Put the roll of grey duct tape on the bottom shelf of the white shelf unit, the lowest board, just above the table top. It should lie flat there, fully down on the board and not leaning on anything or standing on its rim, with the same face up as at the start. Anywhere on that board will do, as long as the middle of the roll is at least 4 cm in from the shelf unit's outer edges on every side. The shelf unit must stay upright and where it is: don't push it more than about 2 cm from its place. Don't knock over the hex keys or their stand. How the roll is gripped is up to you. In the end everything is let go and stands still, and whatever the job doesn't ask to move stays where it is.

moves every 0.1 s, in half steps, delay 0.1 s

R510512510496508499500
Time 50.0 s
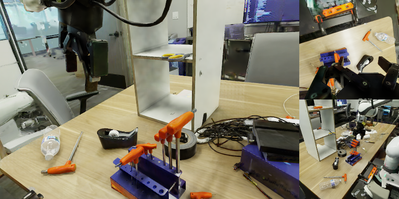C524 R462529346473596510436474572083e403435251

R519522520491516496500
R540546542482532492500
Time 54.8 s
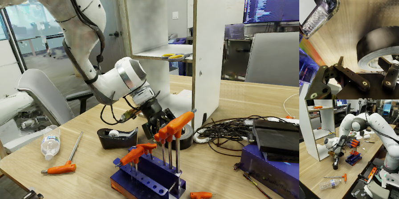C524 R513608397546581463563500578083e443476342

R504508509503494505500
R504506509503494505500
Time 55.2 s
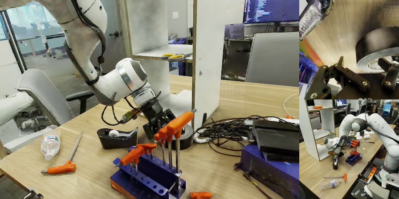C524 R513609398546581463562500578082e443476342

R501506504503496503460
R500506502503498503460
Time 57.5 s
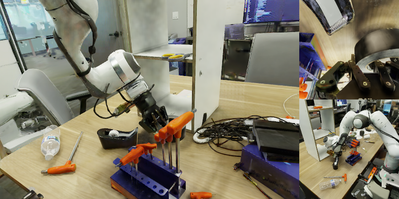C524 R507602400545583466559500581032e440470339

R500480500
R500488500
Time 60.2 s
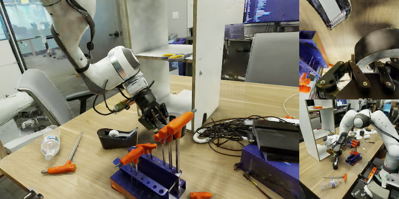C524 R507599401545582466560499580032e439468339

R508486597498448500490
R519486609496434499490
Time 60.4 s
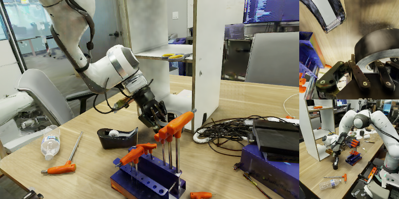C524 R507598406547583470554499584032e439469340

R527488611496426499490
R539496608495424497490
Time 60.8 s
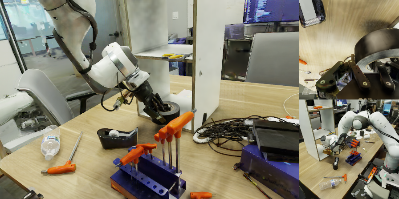C524 R509596423555583489523499597032e439472341

R568530609496428499490
R568538597498444498490
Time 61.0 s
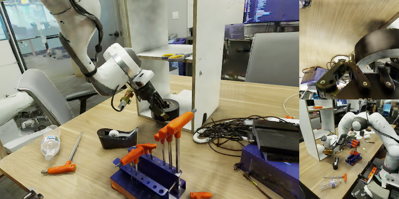C524 R513597430556583498504499600032e441475342

R559544587497460497490
R542542566497474497490
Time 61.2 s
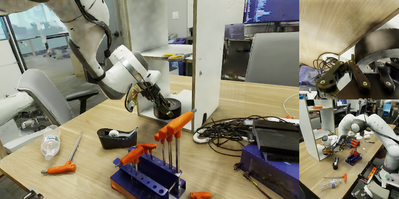C524 R518599436556583505492499600032e444480344

R527538555498484498490
R517530539500488498490
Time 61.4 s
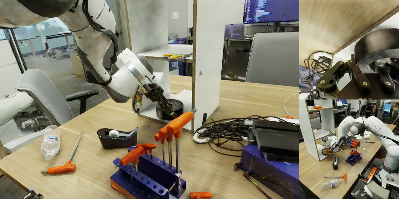C524 R520602440556582508487500599032e446485345

R513524528500492500490
R510514516
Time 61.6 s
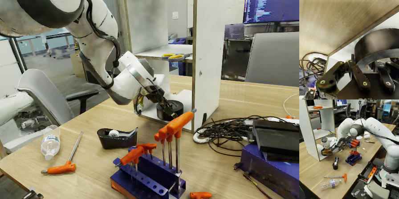C524 R521605443556582509485500599032e447489346

R509506510
R508504506
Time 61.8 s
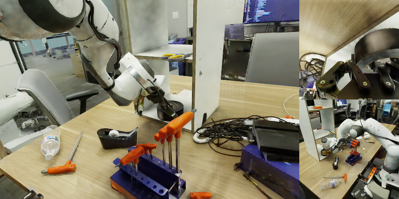C524 R522606444557582509484500599032e447490346

R505504505
R505506503
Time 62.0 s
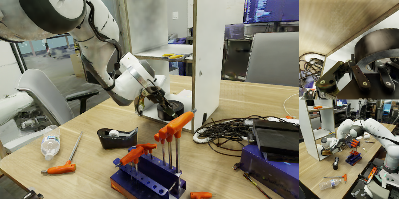C524 R522606444557582509484500599032e447491346

R504504501
R502504500
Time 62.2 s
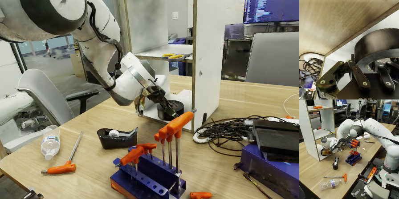C524 R522606445556582510483500599032e448491346

R502504498
R500504498
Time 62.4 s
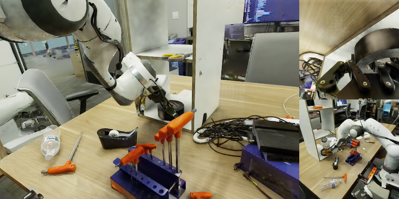C524 R522606445556582510483500598032e449491346

R498504498
R498504498
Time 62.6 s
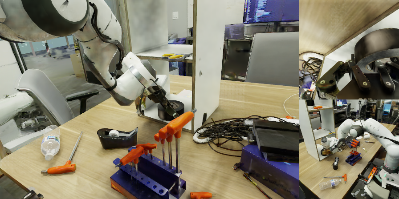C524 R523606445556582510482500598032e449491346

R498504498
R498504498
R498504498
R498504498
R498504498
R498504498
R498504498
R498504498
R498504498
R498504498
R498504498
R498504498
R498504498
R498504498
R498504498500500500540
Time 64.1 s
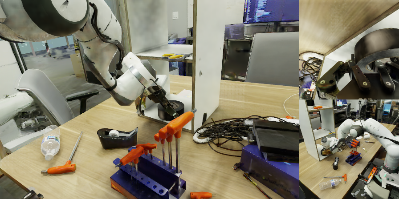C524 R523606445556582510482500598032e449491346

R498502498500500500540
R498502498500500500540
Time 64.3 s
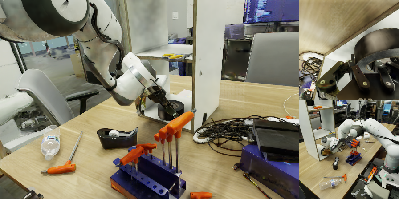C524 R522606445556582510482500598036e449491346

R502494500500502500540
R504488501500502500535
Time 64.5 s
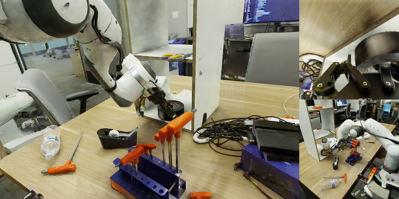C524 R522607445556583510482501598052e449492346

R504486501502502500527
R494472499502502500519
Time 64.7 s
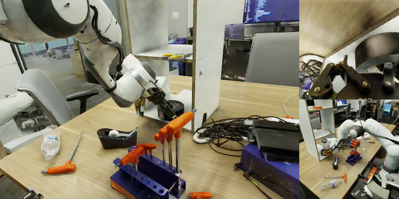C524 R522608444556583510482501598068e449492346

R485456497502502500511
R459436491
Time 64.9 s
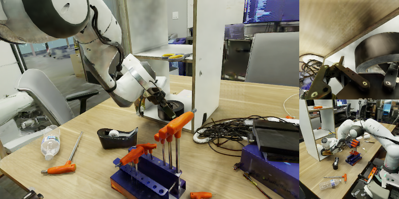C524 R522607445556583510482500598081e449492346

R436418482
R408414468
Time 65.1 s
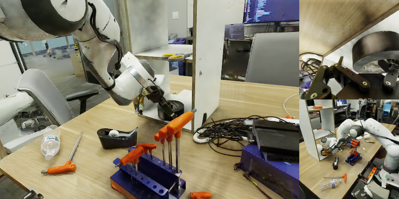C524 R519605446556582511481499598083e447490346

R391416453
R383432439
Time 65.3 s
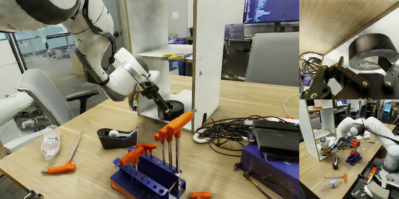C524 R513600447555582512481498598083e444485346

R381444431496504499500
R402458430496504499500
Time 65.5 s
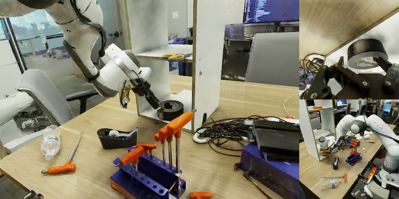C524 R504596446555582512481498598083e440478345

R423466434496504499500
R458472444
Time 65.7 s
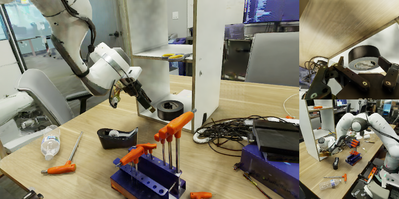C524 R496595444555583512481499598083e436474343

R483474455
R500476463
